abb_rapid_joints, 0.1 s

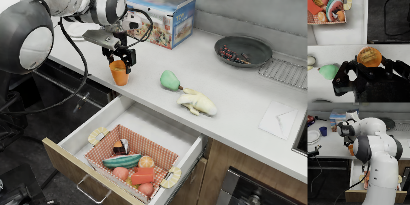R joints 7 38 27 -86 -19 119 22, 621 336 262, 0 0 -100, -30 95 0, 79. Camera 222 -388 811, 46 59 -66, 79 -61 0
MoveAbsJ [7.2,37.7,27.1,-86.0,-19.3,118.6,21.8], vmax, fine, tool0;
g_MoveTo 78.5;

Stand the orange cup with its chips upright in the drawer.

MoveAbsJ [7.1,37.3,27.2,-86.2,-19.1,118.5,21.8], vmax, fine, tool0;
g_MoveTo 38.9;
